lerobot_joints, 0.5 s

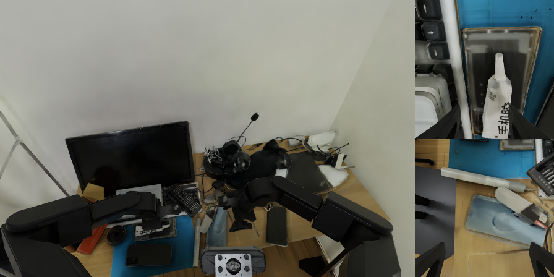R joints -50 32 67 -91 -59 48 59, 368 -40 132, -11 52 -85, 99 17 -2, 83. L joints 61 -47 -95 92 47 -26 -59, 400 237 49, 12 2 -99, -98 -13 -12, 47. Camera -24 31 946, 69 0 -72, -1 -100 -1
{"right_j1.pos": -50.2, "right_j2.pos": 31.7, "right_j3.pos": 67.3, "right_j4.pos": -90.8, "right_j5.pos": -58.7, "right_j6.pos": 47.5, "right_j7.pos": 58.6, "right_grip.pos": 83, "left_j1.pos": 61.3, "left_j2.pos": -47.1, "left_j3.pos": -94.6, "left_j4.pos": 91.8, "left_j5.pos": 46.8, "left_j6.pos": -25.6, "left_j7.pos": -58.9, "left_grip.pos": 47}

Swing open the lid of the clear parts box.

{"right_j1.pos": -50.2, "right_j2.pos": 31.7, "right_j3.pos": 67.3, "right_j4.pos": -90.8, "right_j5.pos": -58.7, "right_j6.pos": 47.5, "right_j7.pos": 58.6, "right_grip.pos": 84, "left_j1.pos": 56.1, "left_j2.pos": -57.2, "left_j3.pos": -94.2, "left_j4.pos": 102.8, "left_j5.pos": 23.6, "left_j6.pos": -8.8, "left_j7.pos": -52.8, "left_grip.pos": 48}
